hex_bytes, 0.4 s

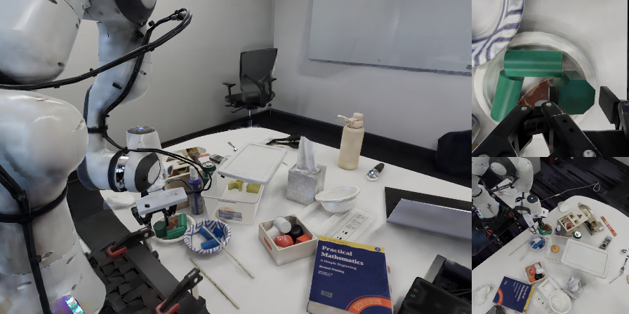R -260 594 727, -3 99 10, -88 2 -47, 49. Camera 649, -1 44 90, 100 2 0

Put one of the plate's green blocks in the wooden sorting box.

7F97FA7EE8008008006E4
